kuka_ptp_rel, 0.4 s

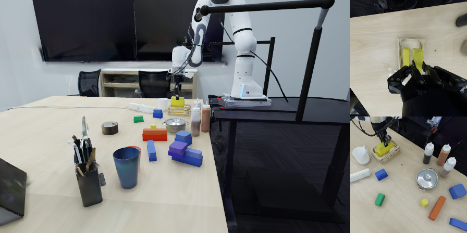R joints -21 20 15 -148 -25 168 21, 428 -10 126, 0 0 -100, 9 100 0, 26. Camera 282 1336 430, 12 -94 -31, -99 -12 0

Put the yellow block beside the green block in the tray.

PTP_REL {A1 0.11, A2 0.01, A3 -0.10, A4 -0.04, A5 0.06, A6 0.06, A7 -0.05}
GRIP(0.0)
